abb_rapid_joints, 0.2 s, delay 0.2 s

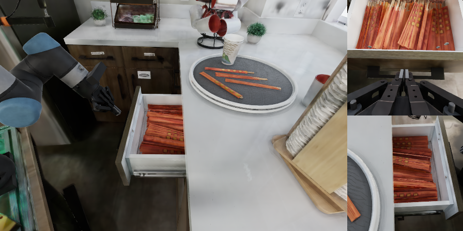R joints -191 -80 152 -192 -104 23, 409 -4 -19, 44 -34 -83, -61 -79 0, 1. Camera 277 -500 407, 47 56 -69, 78 -62 3
MoveAbsJ [-191.0,-80.4,152.0,-192.1,-104.1,22.9], vmax, fine, tool0;
g_MoveTo 1.1;

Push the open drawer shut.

MoveAbsJ [-191.0,-71.3,152.7,-201.7,-104.1,23.1], vmax, fine, tool0;
g_MoveTo 0.5;
